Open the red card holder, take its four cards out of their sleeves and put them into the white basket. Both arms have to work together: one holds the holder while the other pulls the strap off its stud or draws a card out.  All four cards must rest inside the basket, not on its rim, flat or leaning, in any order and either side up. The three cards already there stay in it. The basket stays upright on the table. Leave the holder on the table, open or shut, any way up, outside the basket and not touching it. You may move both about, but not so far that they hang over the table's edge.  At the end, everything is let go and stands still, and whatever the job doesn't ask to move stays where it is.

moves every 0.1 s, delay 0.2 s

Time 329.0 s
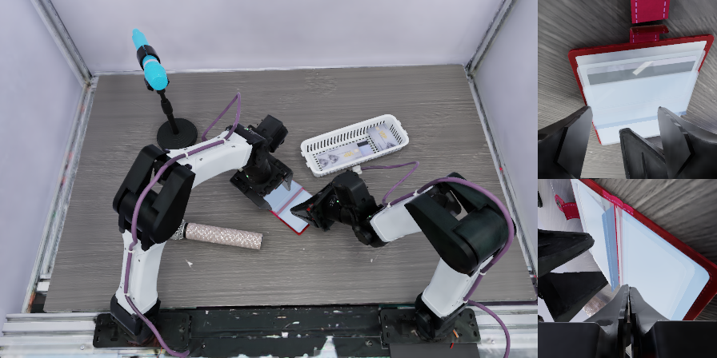C561 R511739361441562552546579459000 L500738369513598512567482572063

R508514493495500494500 L501502501501500499493
R507513493495500495500 L501502501501500499495
R508513493495500495500 L502501502
R508514493495500495500 L502501502
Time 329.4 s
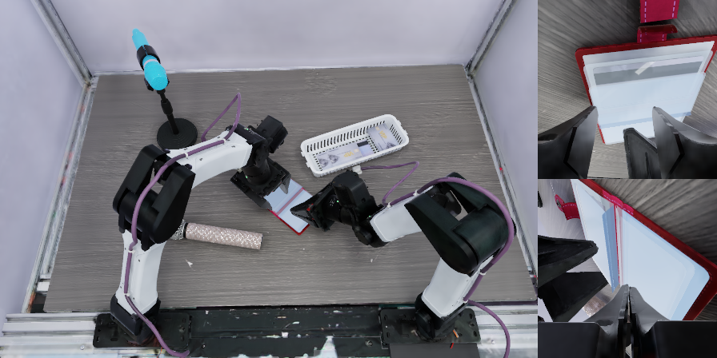C561 R511739361441562552546579459000 L500738368512599511567484572053

R507514493495500494500 L502501502
R508514493495500494500 L502501503
R508513493495500495500 L502501503
R508514493495500495500 L502500503
R508514493495500494500 L502500502
R508514493495500494500 L502499502
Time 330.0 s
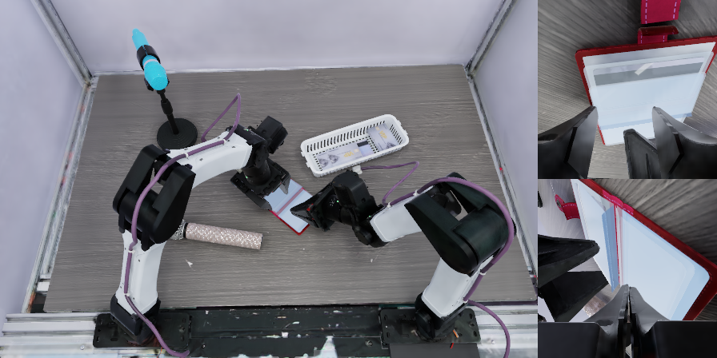C561 R511739361441562552546579459000 L500739368512599511567484572053

R508514493495500495500 L501500502
R508513493495500495500 L501499502
R507513493495500495500 L501500502
R508514493495500494500 L502500502
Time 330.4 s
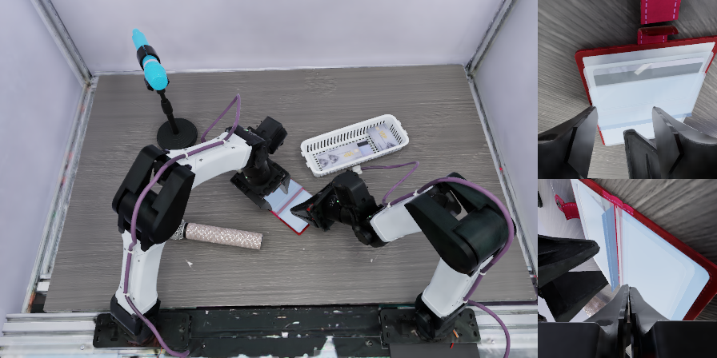C561 R511739361441562552546579459000 L500739368512599512567483572053

R508514493495500494500 L502500502500500500495
R508514493495500495500 L502500503500500500495
R507513493496500495500 L503499504500500500492
R507514493496500494500 L504499505501500499495
R508514493495500494500 L505499505501500499495
R508513493495500495500 L505499506
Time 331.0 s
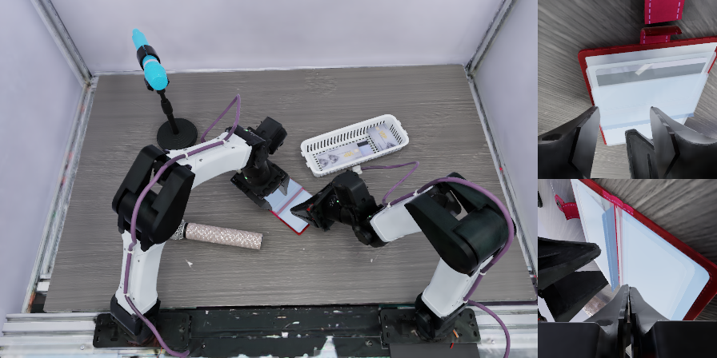C561 R511739361441562552546579459000 L499739367512599511567484572048

R508514493495500495500 L504499506501500499506
R508514493495500494500 L504499506
R507513493495500494500 L504499506
R507514493495500494500 L505499506
R508514493495500494500 L505499506
R508514493495500494500 L505499506
R508514493495500494500 L505500506
R507514493495500494500 L505500506
